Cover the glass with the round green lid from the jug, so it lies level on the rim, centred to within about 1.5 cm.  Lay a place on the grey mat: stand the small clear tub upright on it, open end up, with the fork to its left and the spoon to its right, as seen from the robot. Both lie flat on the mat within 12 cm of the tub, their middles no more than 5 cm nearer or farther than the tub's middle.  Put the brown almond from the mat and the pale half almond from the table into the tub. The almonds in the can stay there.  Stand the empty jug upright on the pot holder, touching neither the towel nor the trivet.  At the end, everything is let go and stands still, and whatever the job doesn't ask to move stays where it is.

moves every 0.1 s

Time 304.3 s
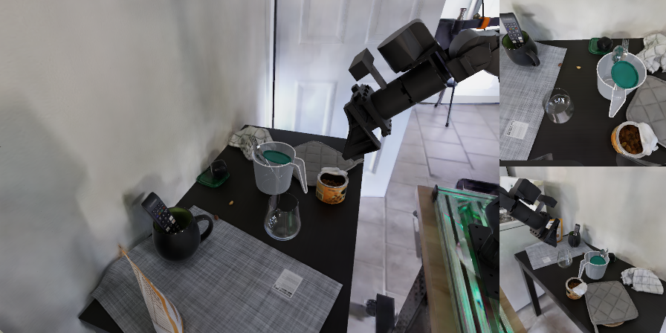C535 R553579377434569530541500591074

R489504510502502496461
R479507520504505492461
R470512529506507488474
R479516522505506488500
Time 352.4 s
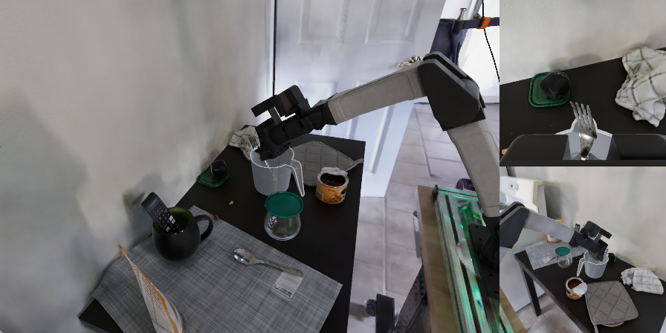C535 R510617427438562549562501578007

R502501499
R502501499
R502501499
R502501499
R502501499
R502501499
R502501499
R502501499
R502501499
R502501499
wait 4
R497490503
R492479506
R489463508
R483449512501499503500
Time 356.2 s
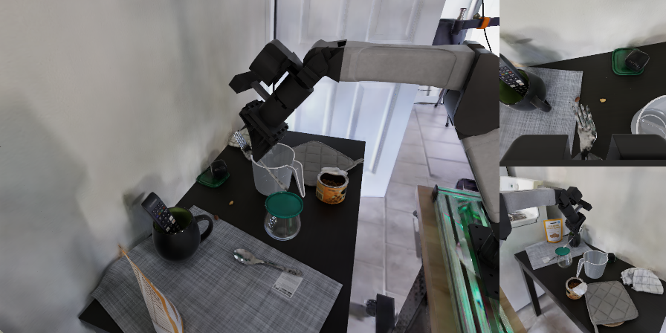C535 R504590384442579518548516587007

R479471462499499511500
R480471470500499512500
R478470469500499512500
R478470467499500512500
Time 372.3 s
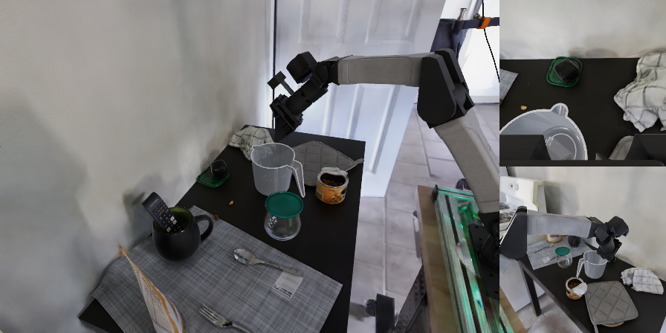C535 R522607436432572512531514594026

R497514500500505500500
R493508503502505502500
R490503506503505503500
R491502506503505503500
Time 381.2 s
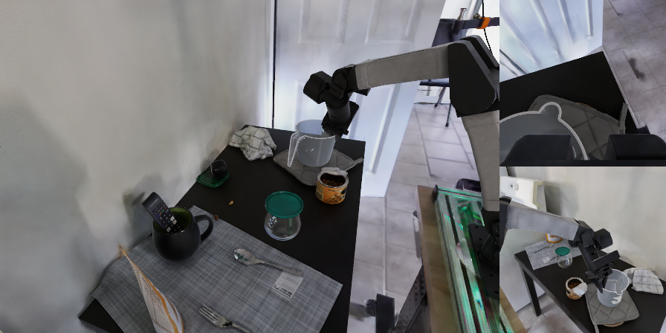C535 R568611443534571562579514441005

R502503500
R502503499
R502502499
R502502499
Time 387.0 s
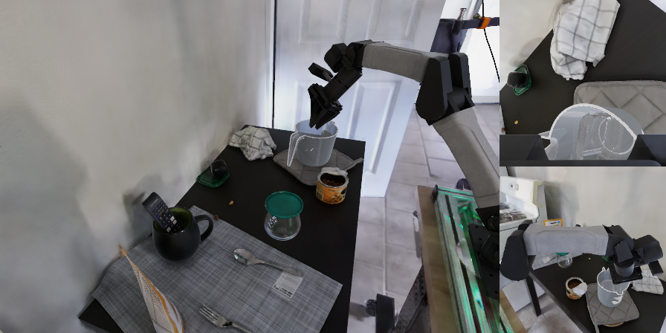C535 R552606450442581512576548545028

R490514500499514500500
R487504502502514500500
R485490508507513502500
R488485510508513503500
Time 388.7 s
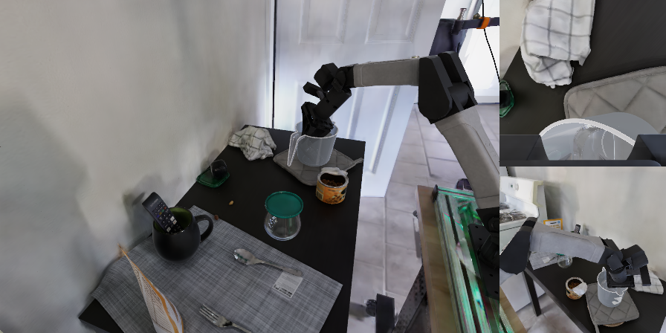C535 R546618449447582519583547529028

R498488500503501501500
R499489501503501501500
R499491503503501501500
R500496502
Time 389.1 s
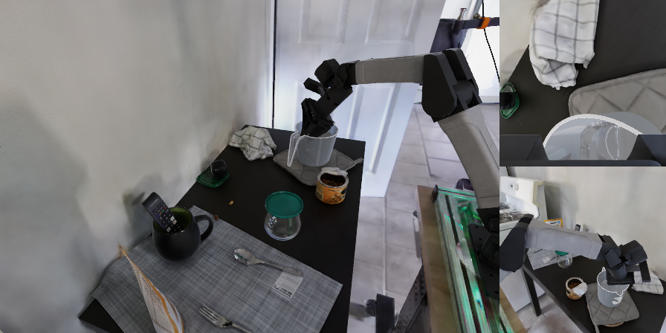C535 R545614449446581522583547530028

hold
R501504499
R501504499
R501502499
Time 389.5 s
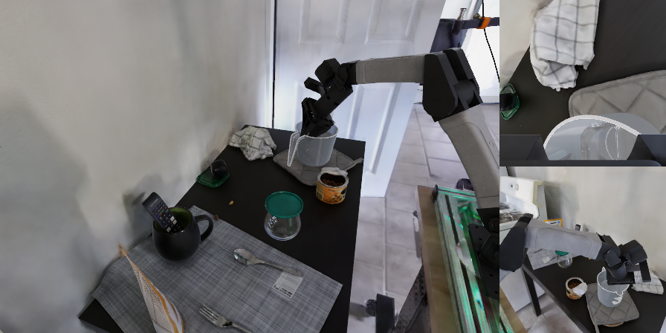C535 R545614449446581523583547530028

R501502499
R501502500
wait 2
R500501500499500500495
R499500499499500500495
R498500499499500500489
R498500499499500500490
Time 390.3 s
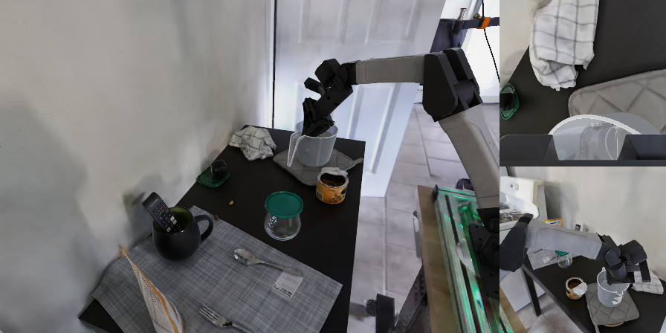C535 R545614449446581523583547530014

R497499499499500500491
R497499499499500500495
R496498498499500500495
R496498498
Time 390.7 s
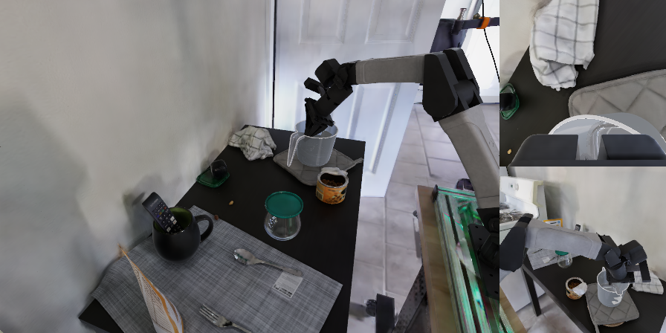C535 R545614449446581523583547530000

R496498499
R497498499
R498499499
R498500499
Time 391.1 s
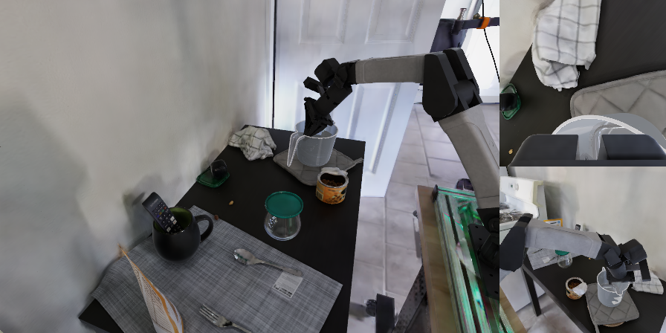C535 R544614449446581523583547530000

R498500499
R498500499
R499503499
R500505498
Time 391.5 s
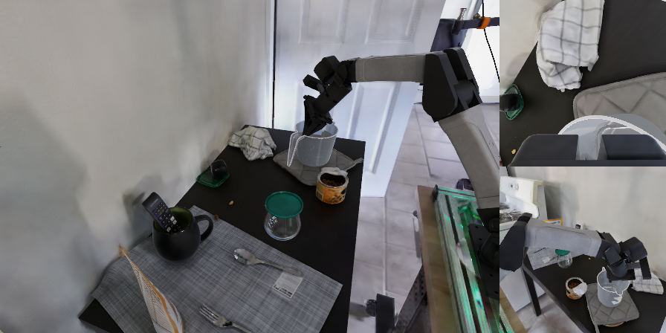C535 R544612449445581523583547530000

R501506499
R501506499
R500505500
R500505500
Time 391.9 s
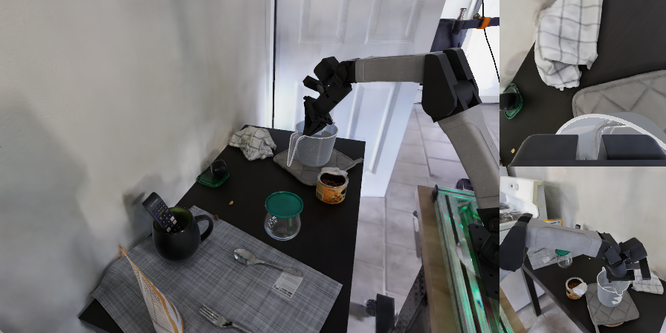C535 R544613448446581522583547530000

R500504500
hold
hold
hold
R500504500503498498514
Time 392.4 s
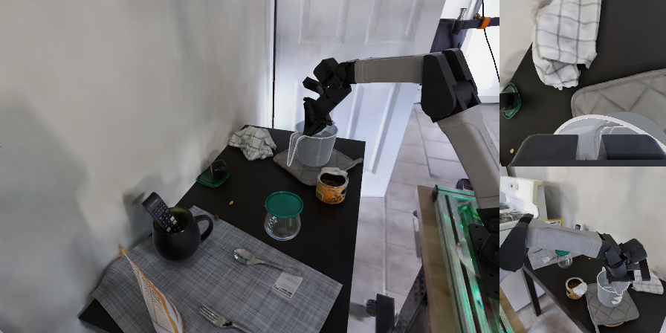C535 R544614448446581522583547529002

R501508500504496497514
R501511500506495496510
R502513500507494495500
R503511501507494495500
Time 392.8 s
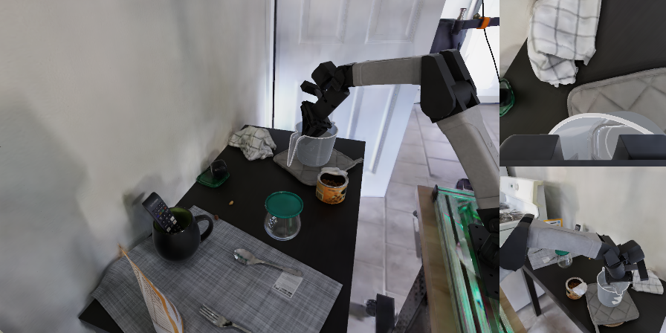C535 R544617447449583522584543533014

R502508503508494496500
R502506505508494496500
R502507504508494496500
R502504504506495497500
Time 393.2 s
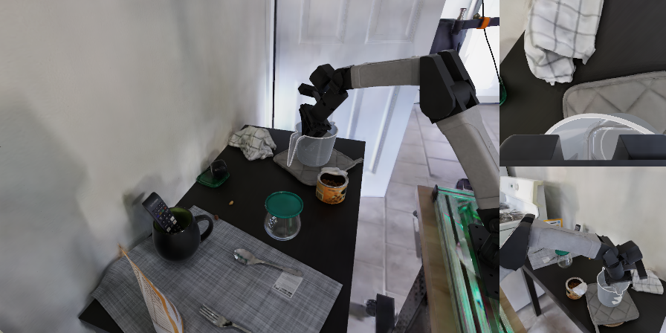C535 R544619447451584523584538539014

R501503503505497499500
R501502503504498499500
R501501503503498500500
R501499503503498500500
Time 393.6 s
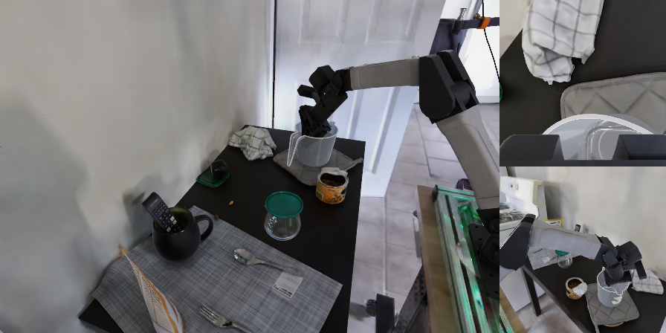C535 R545620448451584524584537540014

R500499503503498500500
R500499502
R501499501
hold
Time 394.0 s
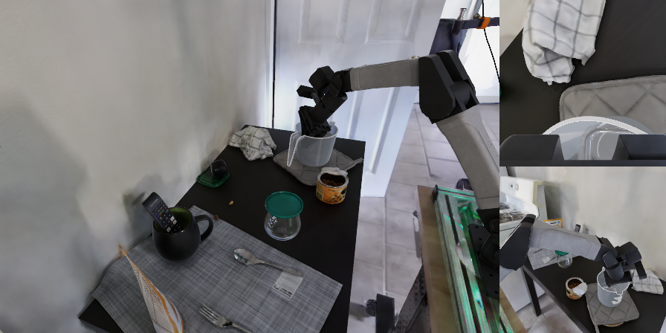C535 R545621448451584524583536542014

R500497501
R500495501
R500494501
R500494501
R500495501
R500495501
R500495501
R500495501
R500495501
R500495501
R500495501
R500496501
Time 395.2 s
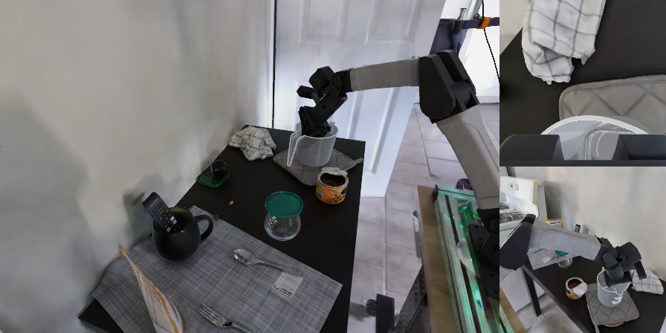C535 R545621448451584525583536542014

R500497501
R500498500
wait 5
R499502500
R498503499
R498505499
R497507499
R496508499
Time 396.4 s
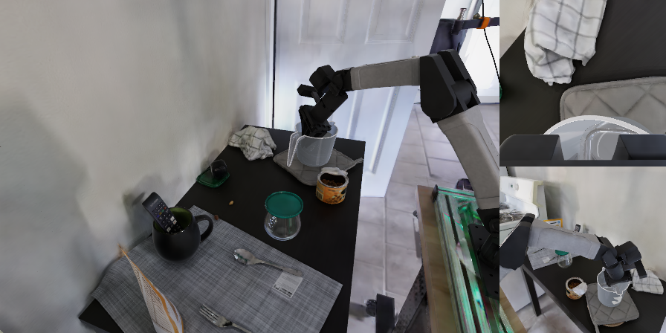C535 R545620448451583525583536543014

R496510498
R496512497
R496514496
R497514495
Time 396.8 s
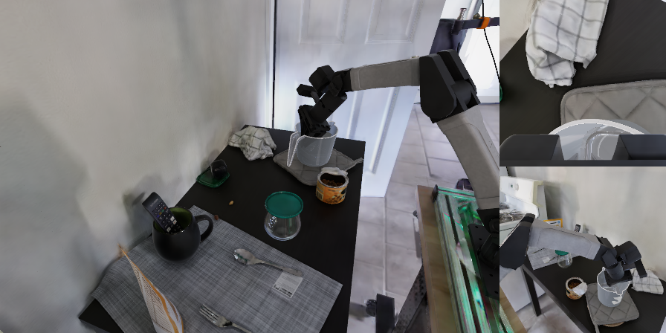C535 R544620449450583526583536543014

R497513495
R498512496
R498512496
R499512496
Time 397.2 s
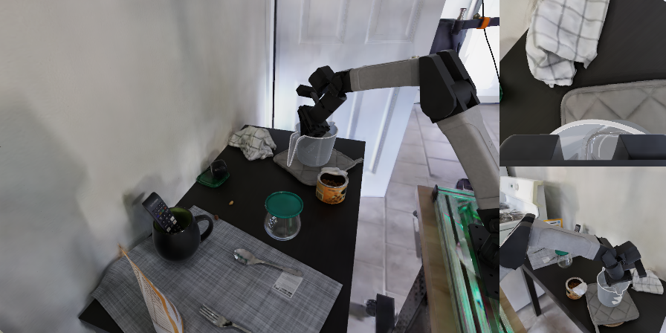C535 R544620449450583527583536543014

R499512496
R499511496
R499509497
R499507498
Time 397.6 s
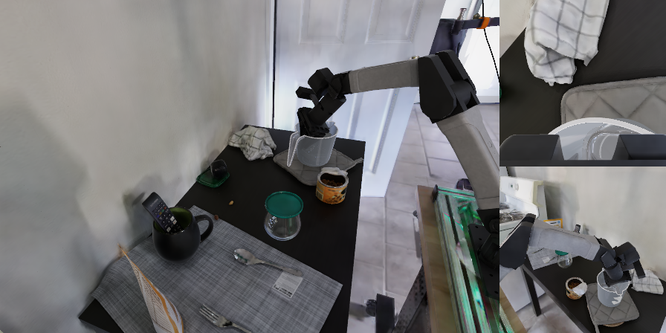C535 R543622448451583526583536543014

R500506499
R501506500
R501505500
R501505500
R501505500
R501505500
R501505500
R501504500
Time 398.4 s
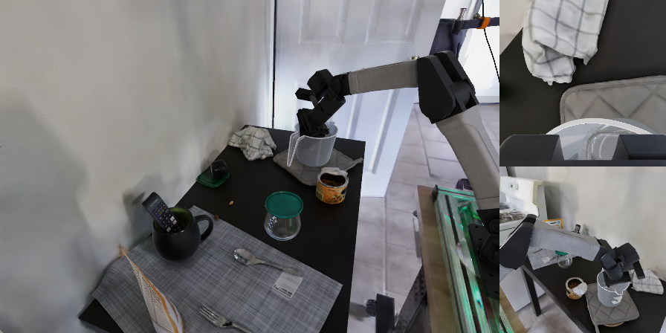C535 R543623447451583525583536543014

hold
hold
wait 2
R500499500500500500495
R500499500500500500495
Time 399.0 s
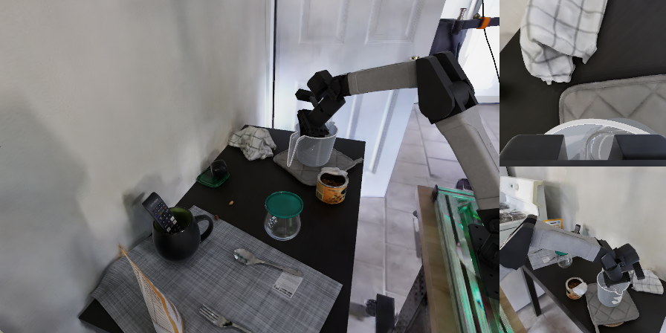C535 R543623447451583525583536542008

R500499500500500500495
R500499500500500500495
R500499500500500500495
R500499500500500500495
R500499500500500500505
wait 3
R500495500
R500491500
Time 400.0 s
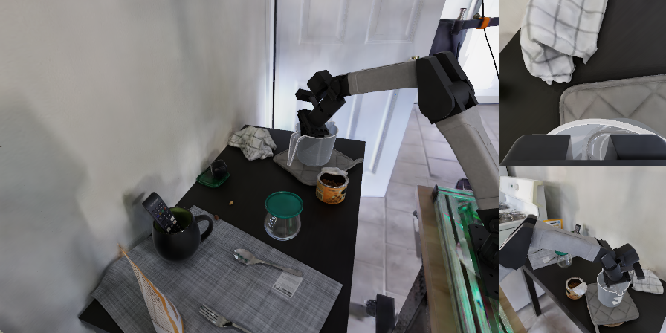C535 R543623447451584525583536542005

R501486499
R501482499
R501478498
R501474498
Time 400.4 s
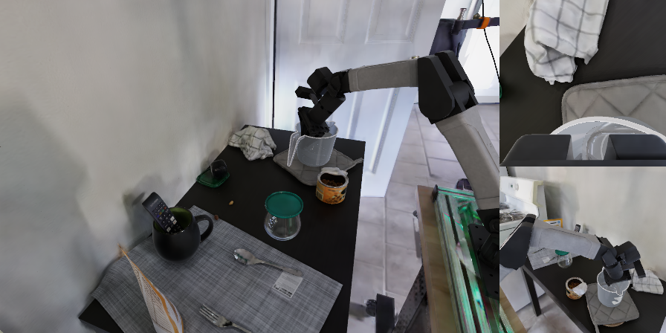C535 R543620447451584525583536542005

R501477498
R501482498
R502486498
R501487498
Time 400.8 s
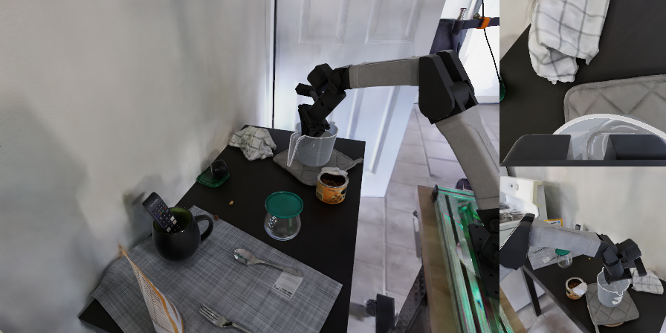C535 R544619447452584524583536542005

R500486499
R499486500
R499487501
R499488501
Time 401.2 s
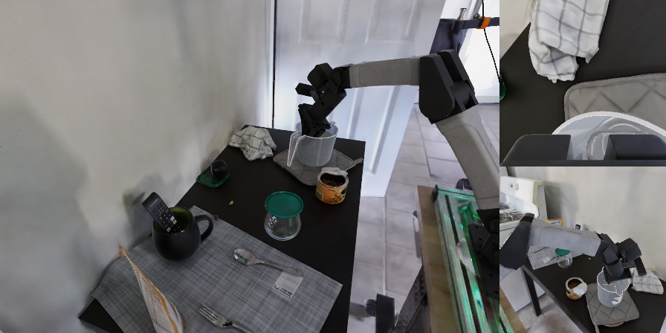C535 R544618447452585524584536542005

R499489501
R499492501
R499496501
hold
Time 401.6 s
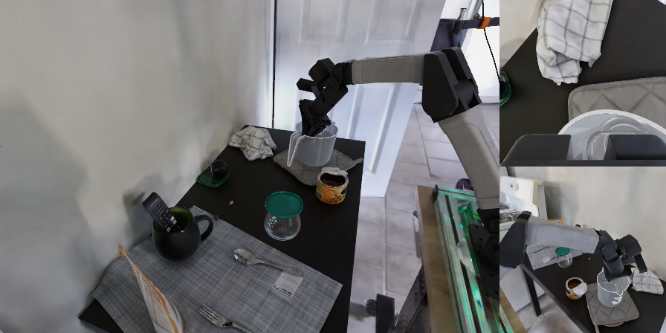C535 R544615447451583525583536542005

R500502501
R500503500
R500503500
R500503500
R500503500
R500503500
R500503500
R500503500
R500503500
R500503500
R500503500
R500503500
R500502500
R501488499
R501474498
R502460498
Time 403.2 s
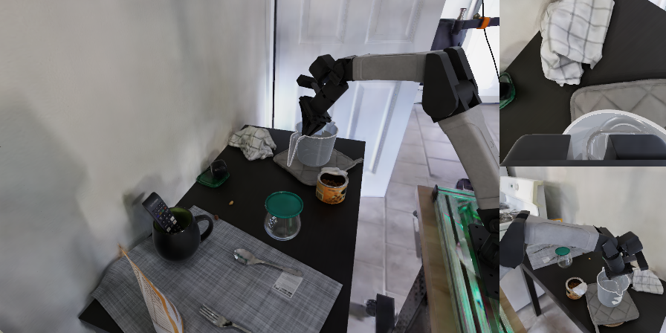C535 R543610447450583526583536543005

R502455496
R503452490501498500500
R504454484502496500500
R499464466503493499500
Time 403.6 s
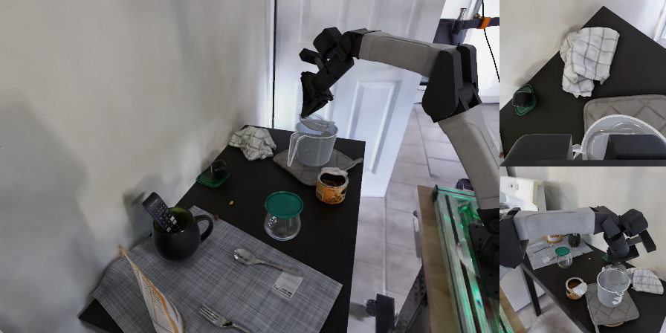C535 R542593448447579531581537545005

R492464451505490499500
R487471443505490499500
R483479446505490499500
R483491455504493499500
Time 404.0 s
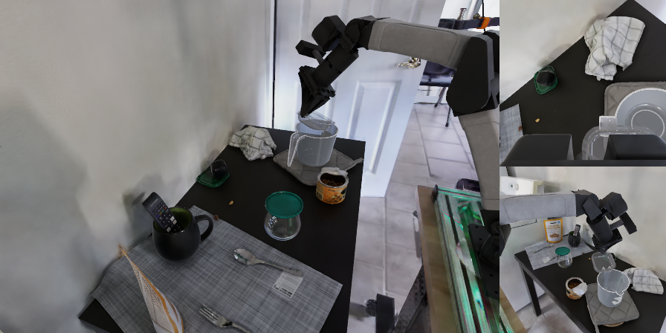C535 R538585430445579527576534555005

R485502462503495498500
R486505464503496497500
R486502463503496498500
R485496462504496500500
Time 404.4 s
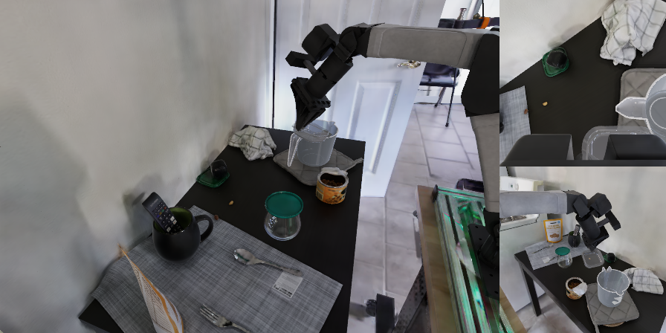C535 R533589417448582523574530560005

R484493461504496501500
R484493461503497501500
R484495461503497500500
R485498461503497499500
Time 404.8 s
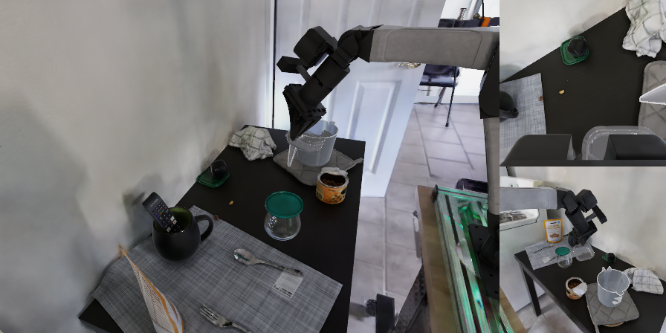C535 R528588403447582521570528566005

R486499460502497499500
R486499460502497499500
R486498460502497499500
R487498460502497499500
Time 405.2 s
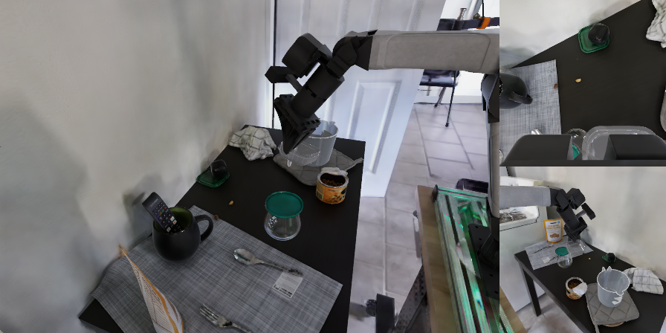C535 R522589389448583519566525571005

R488499460502497499500
R489500460501497498500
R489501460501498498500
R489501460501498497500
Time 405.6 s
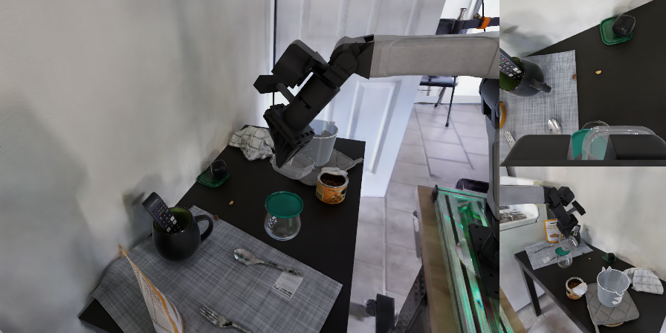C535 R517589375447583517562524575005

R489502459501497497500
R488503460501497496500
R487508461500497495500
R487513461500498493500
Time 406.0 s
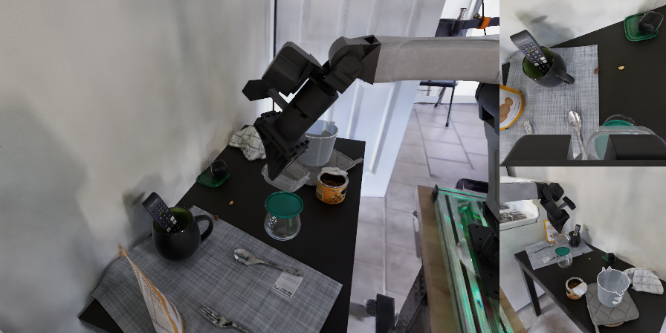C535 R511587361446583516557523579005

R489515461500498493500
R490516460501497492500
R490516460501497493500
R490517461501497493500
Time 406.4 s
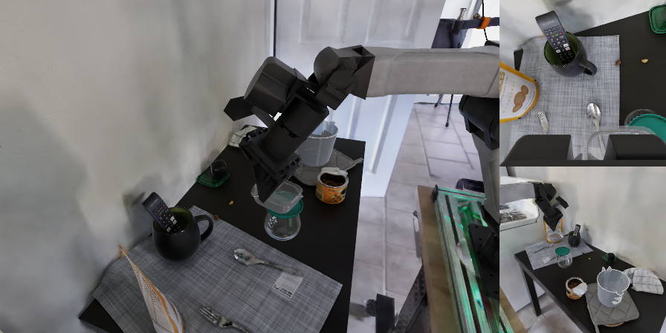C535 R506589347448584513553520582005

R491524463501497493500
R492530465502496493500
R493534467502496493500
R493539471502496494500
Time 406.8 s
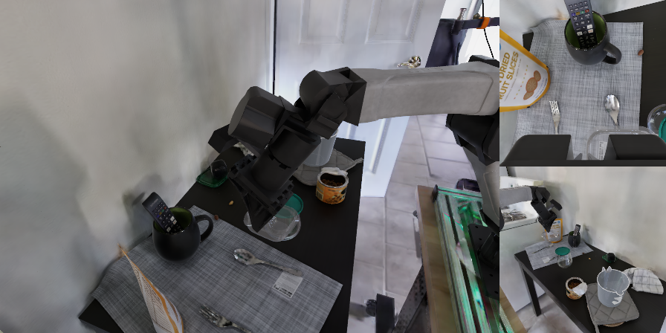C535 R503596335451587511549516586005

R492541474502496495500
R490542477502496497500
R490548479502496497500
R491553479503496497500
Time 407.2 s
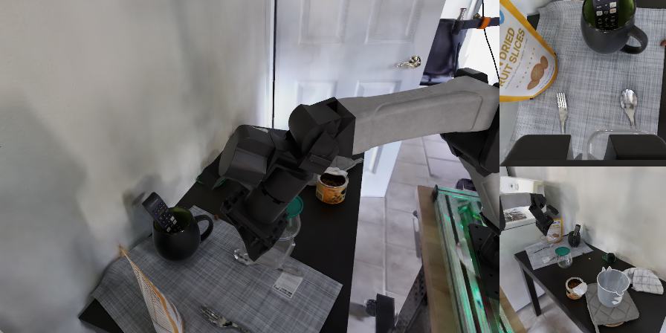C535 R501605327453588510545514588005

R491554480503495497500
R493541486502497498500
R493537490501497499500
R494533494
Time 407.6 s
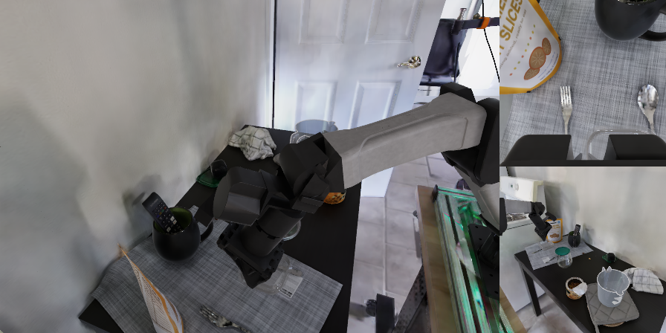C535 R500616322455589509542512590005

R495534495501498500500
R497531495
R499530496502498498500
R499528497
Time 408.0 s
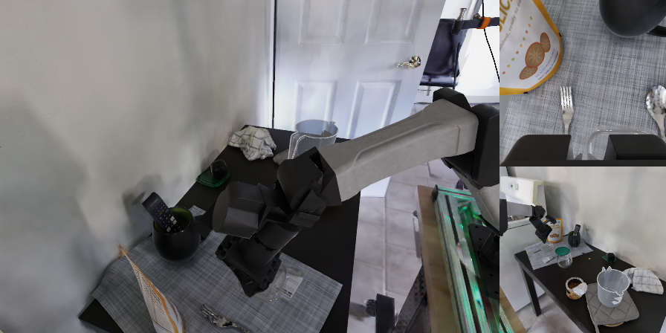C535 R499621321454588509542512590005

R500527498
R501525499
R501525499502499498500
R502525499501499498500
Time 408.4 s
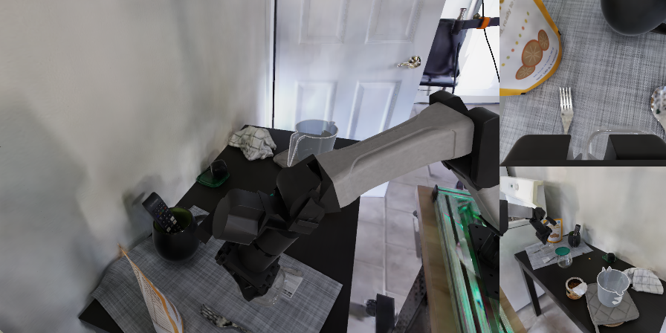C535 R498624321453588509542512590005

R502525499501499498500
R503526499501499497500
R502524499501499497500
R502521499501499497500
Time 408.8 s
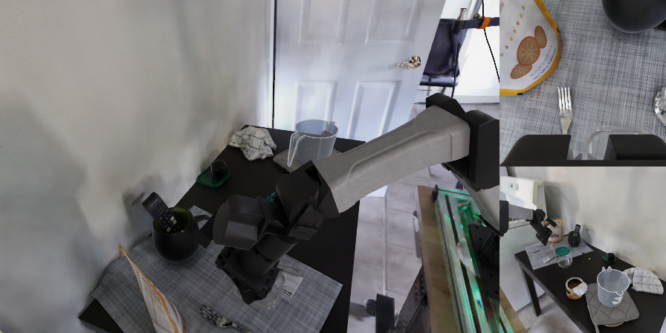C535 R498626321453588509542512590005

R503519499501499497500
R504517499501499497500
R504517499501499497500
R504517499501499497500
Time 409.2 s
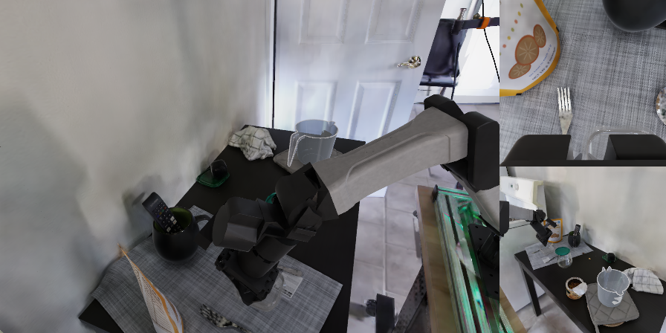C535 R498628321453588510542512590005

R504516500501499497500
R504511500
R502504500
hold
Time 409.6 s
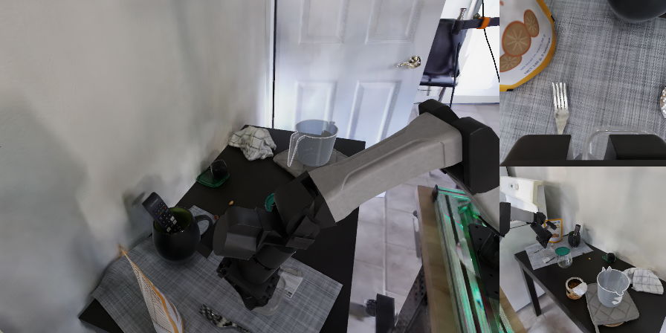C535 R499631321455589510541511590005

hold
R497498501
R495497502
R493496503
R491497504
R492498505
